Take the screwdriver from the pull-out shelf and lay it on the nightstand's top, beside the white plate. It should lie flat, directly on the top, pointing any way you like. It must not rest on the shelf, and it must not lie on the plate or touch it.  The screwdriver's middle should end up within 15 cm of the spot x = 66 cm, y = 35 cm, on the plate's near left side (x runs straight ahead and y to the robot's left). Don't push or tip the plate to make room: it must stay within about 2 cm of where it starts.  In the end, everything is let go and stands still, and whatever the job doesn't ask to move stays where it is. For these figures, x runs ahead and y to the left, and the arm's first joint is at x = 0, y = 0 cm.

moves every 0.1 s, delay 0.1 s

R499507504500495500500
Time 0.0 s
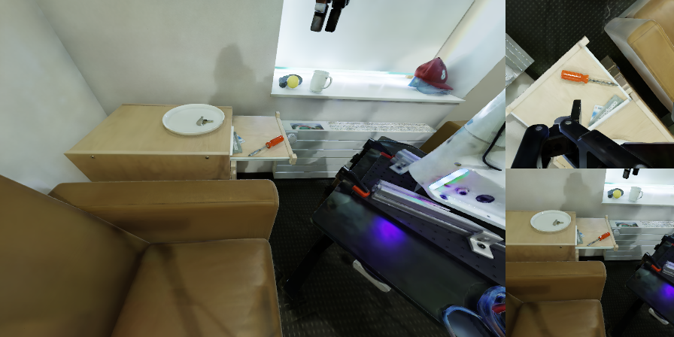C546 R538513360495600497440495420088e642415305

R497515508500490500500
R495528515501483500500
R493538521501478500500
R495536520502481500500
R494538521502480499495
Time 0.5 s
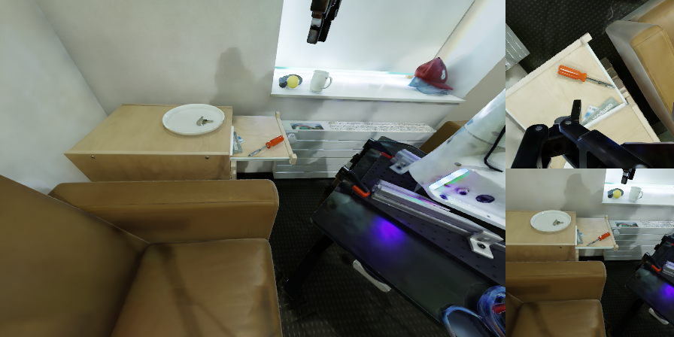C546 R537521364496600496455494411088e637414309

R493539521502478500495
R494533517502481500495
R494536518502479500500
R493538520502477500500
R494532517502480500500
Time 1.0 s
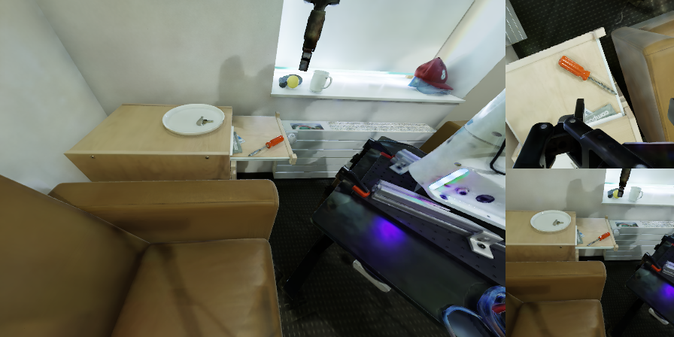C546 R535534370497600496477495403083e627414318

R493536519502480500500
R492538520503478500500
R492532518503481500500
R491535519502479500494
R490538520502477500494
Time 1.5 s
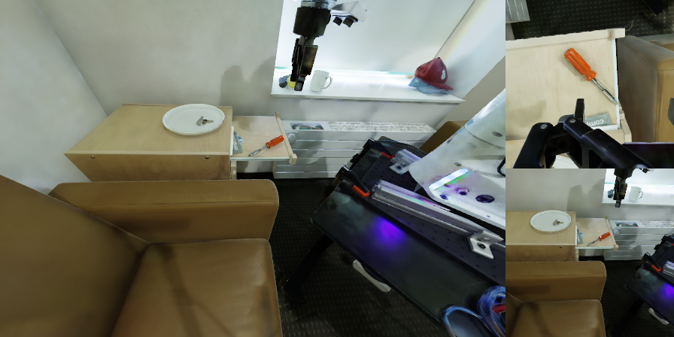C546 R534546374498600496499496400082e619415325

R491532518502481500495
R491536519502480500500
R491539520502478500500
R492534518502480500500
R493538518502479500500
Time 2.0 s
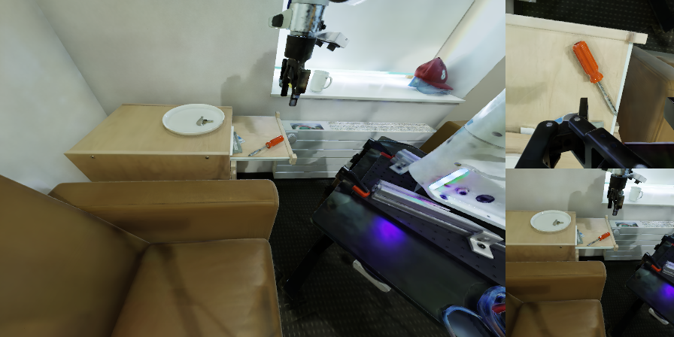C546 R531561379499600497526497403077e608419334

R494539518503479500500
R494534517503481501500
R495533515502481501500
R495529514502482500500
R496525512502483500500
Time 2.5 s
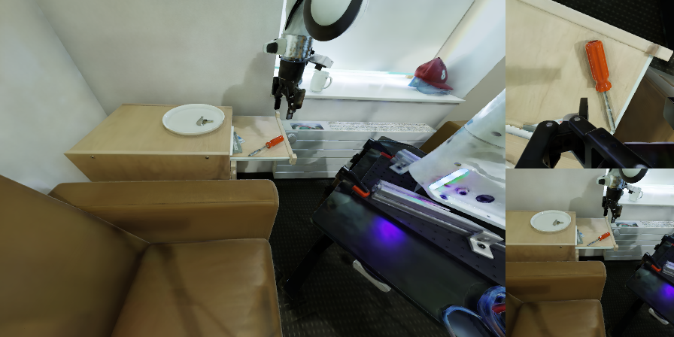C546 R530572382500600498545498411077e600423341

R495521511502485501500
R496517509502487501500
R496514507502488501500
R497512506502489501500
R497510505501490501500
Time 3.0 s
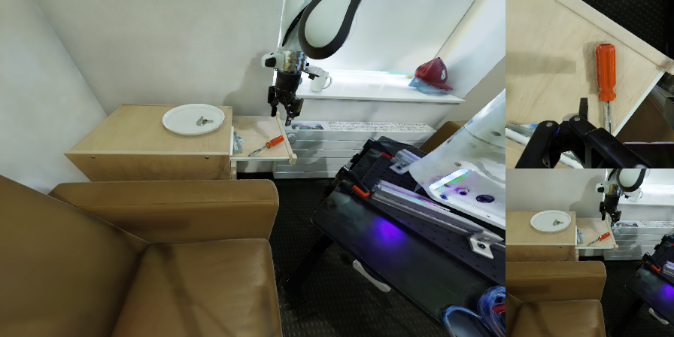C546 R530580384501600499559499420077e595428345

R497508505501492501500
R497507505501494501500
R496508505501496501500
R497506504501497501500
R497504504501497502500
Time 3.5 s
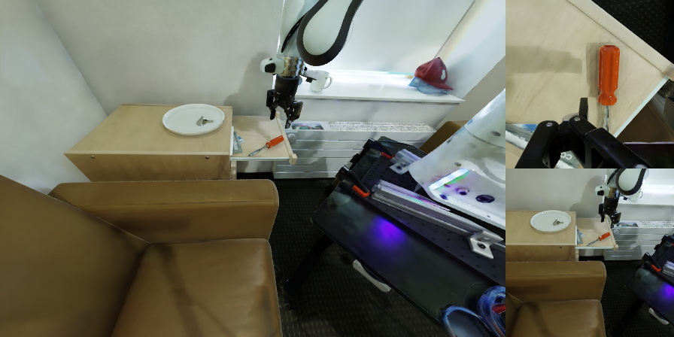C546 R530583385501600499563498423077e593429347

R497502504501498502500
R497501504
R498500503
R497500502
R498500502
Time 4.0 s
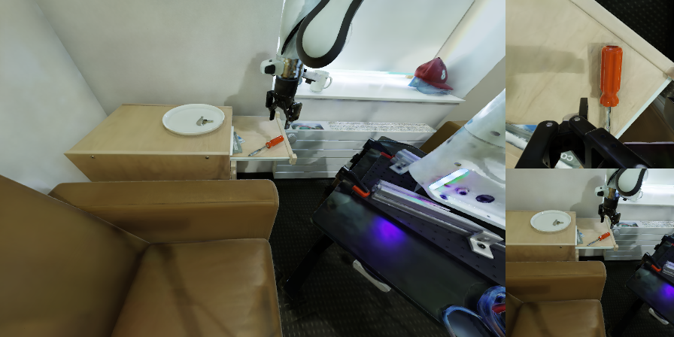C546 R529583385500600499564499423077e593430347

hold
hold
hold
hold
hold
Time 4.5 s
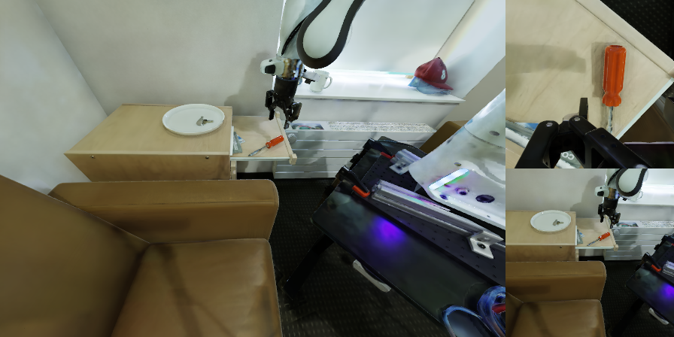C546 R529583386500600500565500424077e592431348

R501508499500500500494
R501516500500500500494
R502528500501501499489
R503537500501502499495
R502540502501503499490
R501538503501503499494
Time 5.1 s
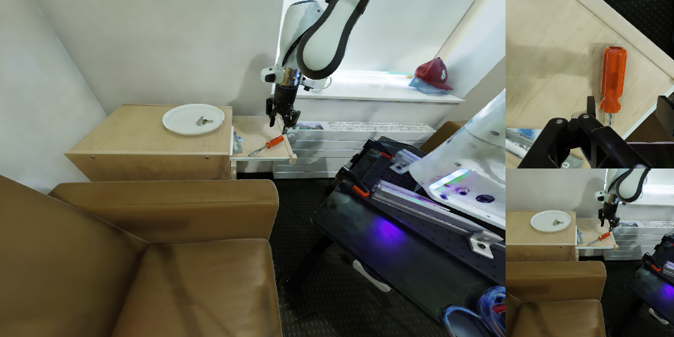C546 R530592385499600499566500425065e589434351

R499532504501503499494
R498526504501503499500
R498520504502503499500
R499516504502503499500
R499512504502503499500
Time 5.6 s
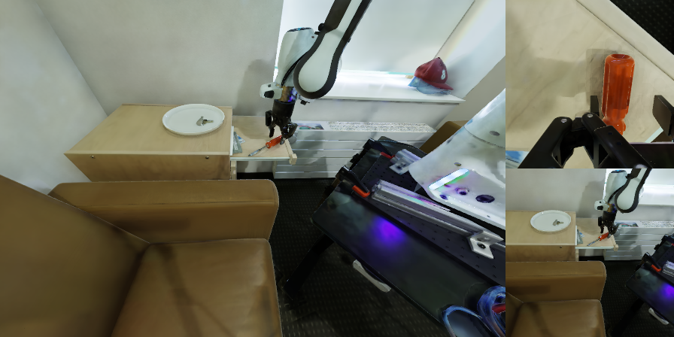C546 R530601385499600499566500425058e584441356

R499510504502503499500
R500510504502503499500
R500510504502503499500
R501509504502503498500
R501508504502503498500
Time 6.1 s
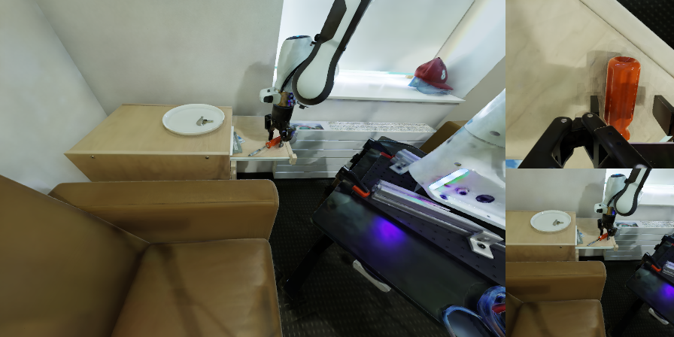C546 R530605385499600499566500425058e581444357

R500505504502503498500
R500503503502503499500
R500501503502503499500
R501501503502503499500
R501501503502503499460
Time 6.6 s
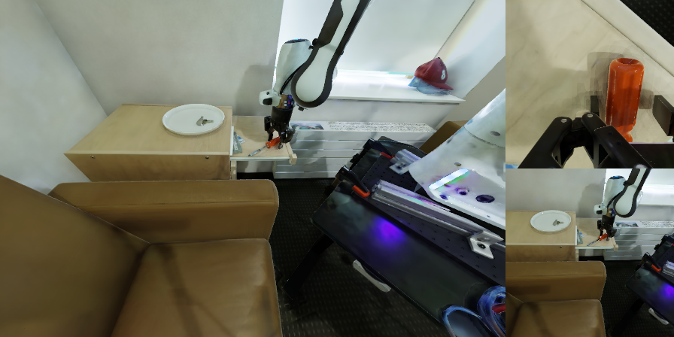C546 R530607385499600499566500425058e580445357

R501500503502503499460
R501500502502503499460
R501500501501502499460
R500500501500501499462
R500500501500500500469
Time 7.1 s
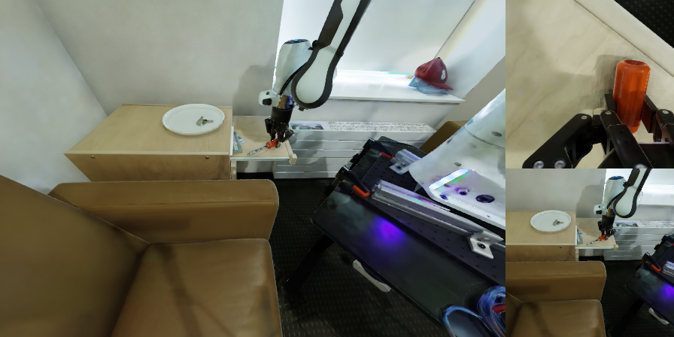C546 R530607385500600500564501423030e580445356

R501500500500500500469
R501500500500500500469
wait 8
R499489500
R497477499
R485458496500504500490
R474439492499507499490
R459433485499512499490
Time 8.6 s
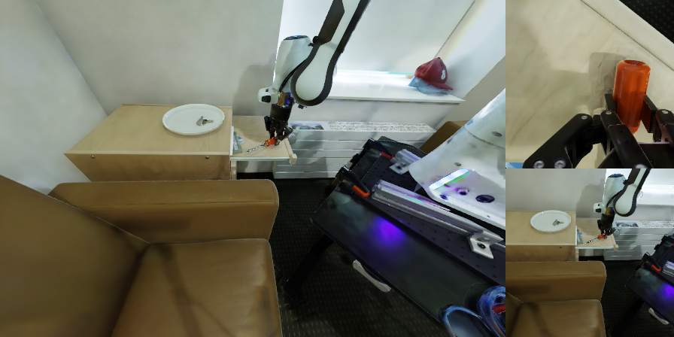C546 R527601387499600502561502421030e581442354

R447434479498516499490
R446449477498516499490
R448464476497515499490
R452475479497514499490
R466485485497511499490
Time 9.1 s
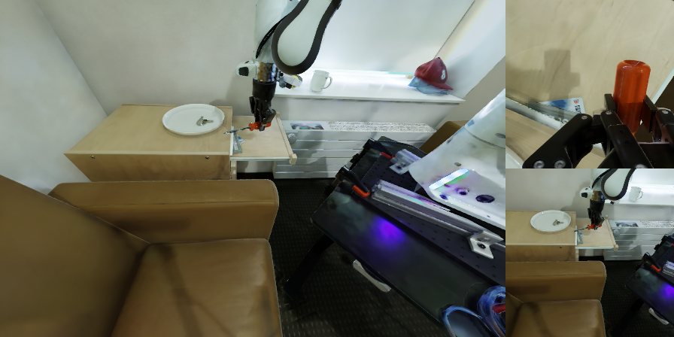C546 R508583381499600503547503412030e582436345

R465490486497511499490
R462494486496512499490
R455495485496513499490
R462496487496510499490
R460499486497510499490
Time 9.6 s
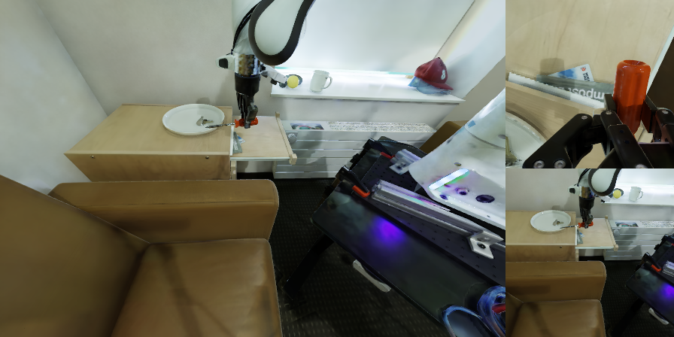C546 R495580378499600503535503406030e578439343

R458502486497511499490
R453503484497513499490
R461503486497510499490
R460508486497510499490
R459512486496511499490
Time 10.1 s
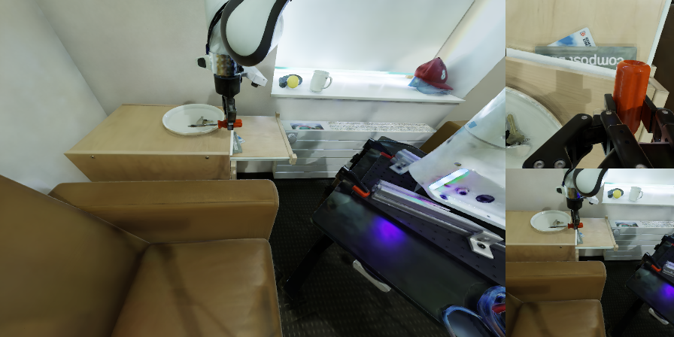C546 R481581374499600503524503403030e571446341

R455515485496513499490
R463512487496510499490
R467516488497510499490
R471517489497510499490
R477514490496509499490
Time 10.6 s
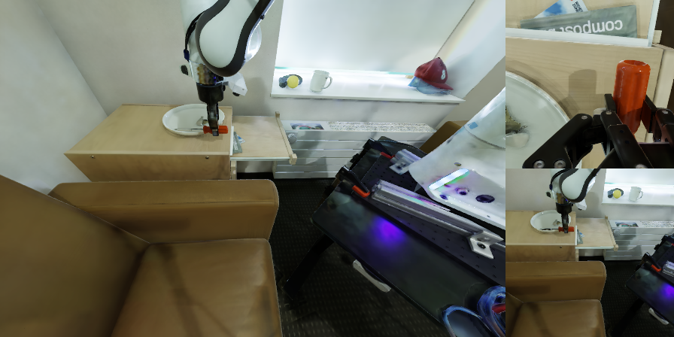C546 R469587372499600503511503401030e564455340

R481515490496506499490
R484513491496503499490
R487511492497502499490
R490510492497502499490
R492509492496502499490
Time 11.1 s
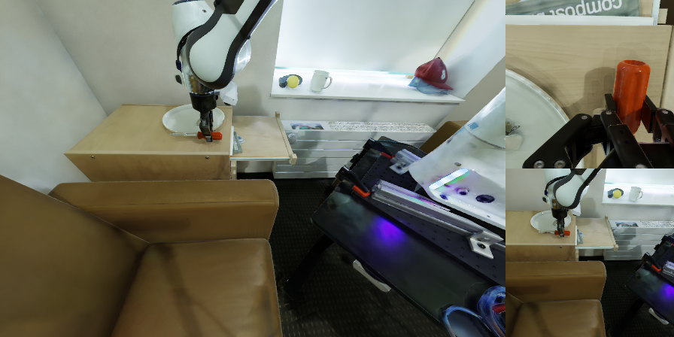C546 R465593371499600503507503400030e560462340

R494507492496501499490
R495506492496501499490
R495506492496501499490
R496504492496501499490
R496503491496501499490
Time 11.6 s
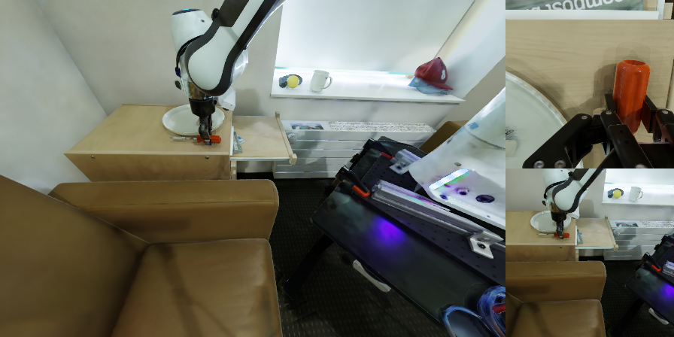C546 R464596371499600503507503400030e559465340

R497501491496501499490
R497500491496501499490
R497499491496501499490
R498498491496501499490
R498498491496501499490
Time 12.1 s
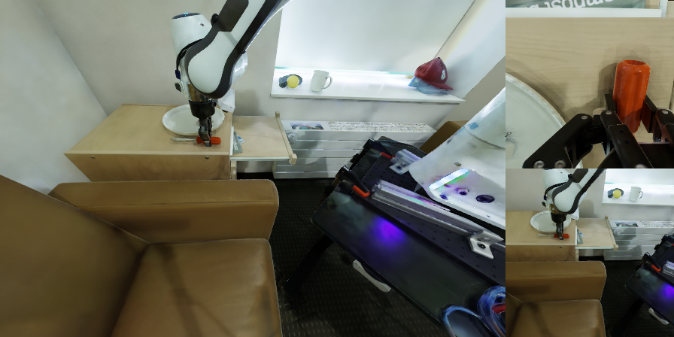C546 R463597371499600503507503400030e558466340

R498498491496501499490
R498498492
R499499495
R500499498
R500500500
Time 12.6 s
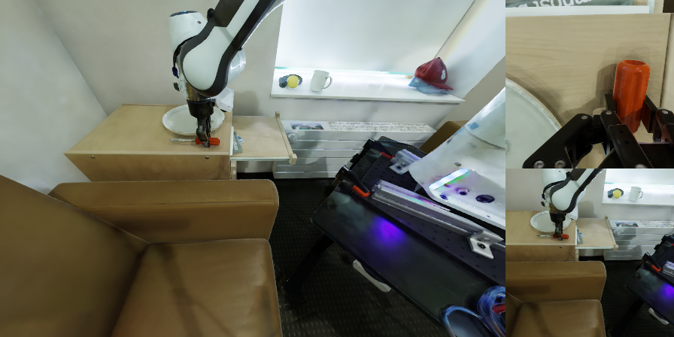C546 R463596369500600500505500400030e558466340

hold
hold
hold
hold
R501500501500500500521
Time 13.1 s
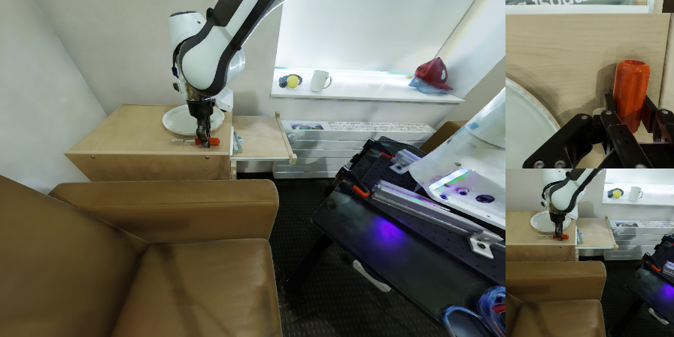C546 R463597369500600499506499400030e558467340

R501500501500500500521
R501500501500500500521
R501500500500500500515
R501500500500500500506
hold
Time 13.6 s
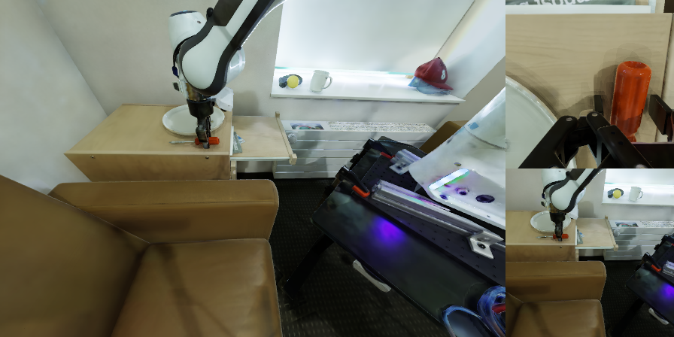C546 R463597369500600499506499400051e558466340

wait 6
R501491499
R501482499
R501463499
R502447499
R504440498500500500510
R507440497500500499510
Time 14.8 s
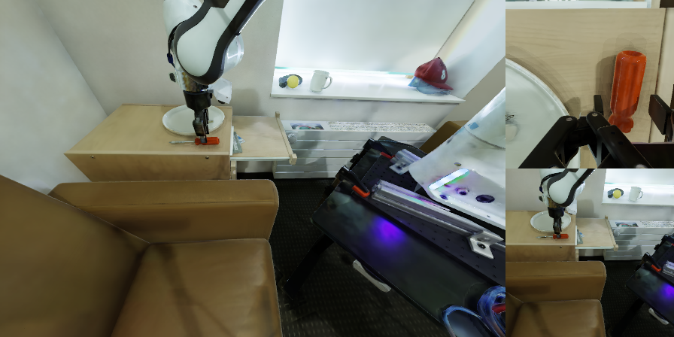C546 R461588370499600500506500400052e560463340

R509452496500500499517
R510465496500500499509
R510478496500500499508
R509487496
R508493496
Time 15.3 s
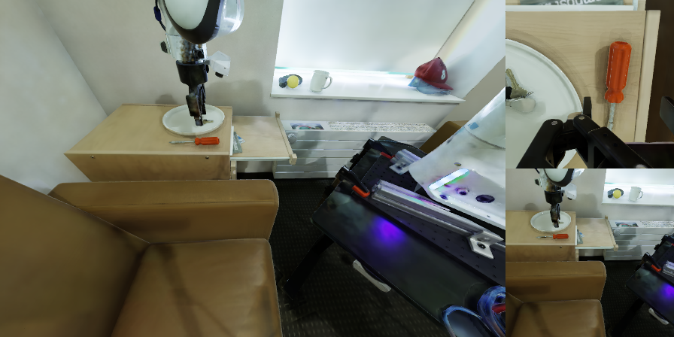C546 R461573370499600500506500400070e564454339

R507495496
R506496496
R505496497
R505495497
R505495497
R504495497
R503496497
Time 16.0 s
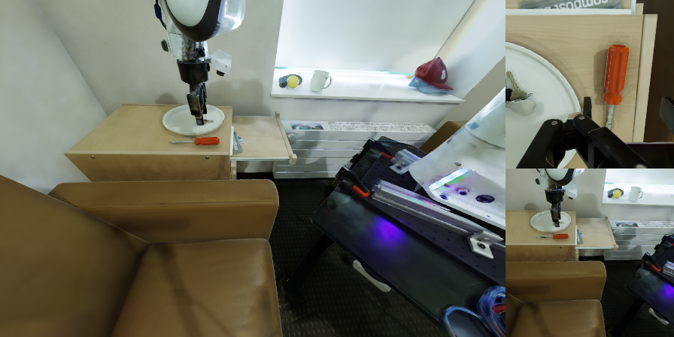C546 R462572369500600500506500400070e564453338

R502498498
hold
hold
R500501502
R499501502
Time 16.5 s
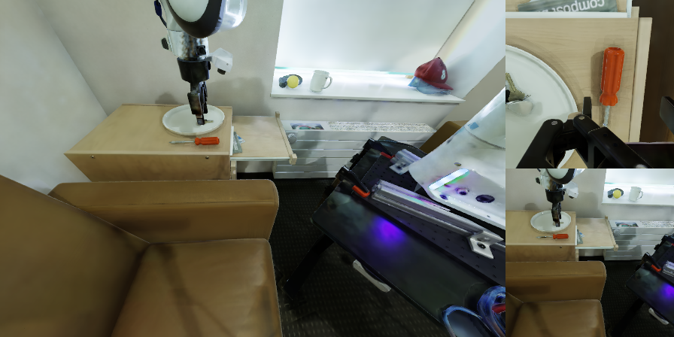C546 R463571368500600499507499400070e565452338

R499501502
R499501502
R499501502
R499501502
hold
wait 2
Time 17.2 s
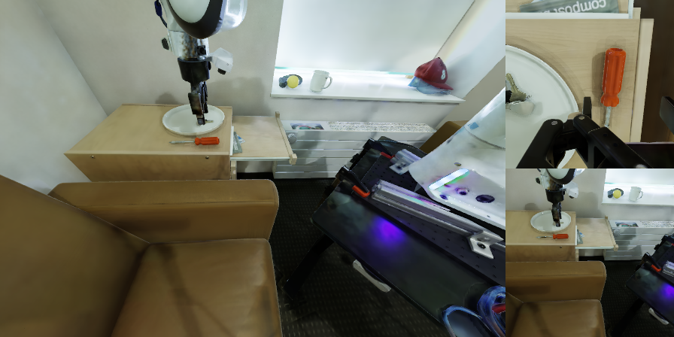C546 R463571369500600500507500400070e565452338

hold
R498501500
R498501500
R498501500
R498501500
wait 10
